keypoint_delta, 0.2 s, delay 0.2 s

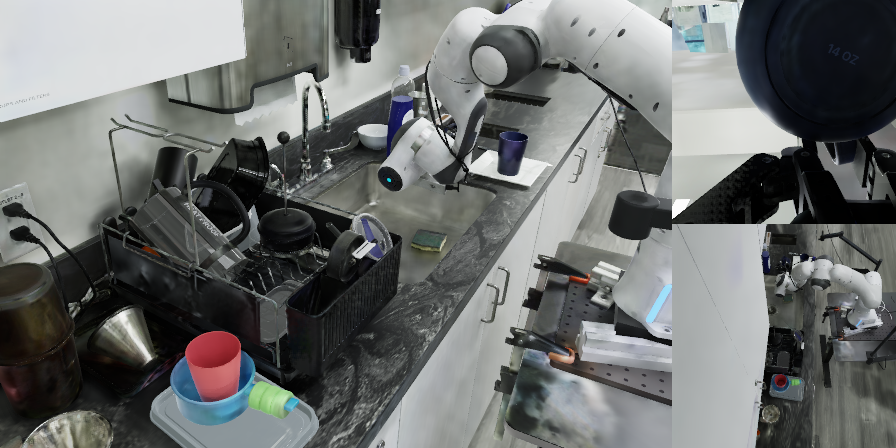R 320 522 1464, 55 -4 83, -83 -7 55, 22. Camera 776, 0 49 87, 100 -1 0

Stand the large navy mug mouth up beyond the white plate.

R520419520476644464486645463
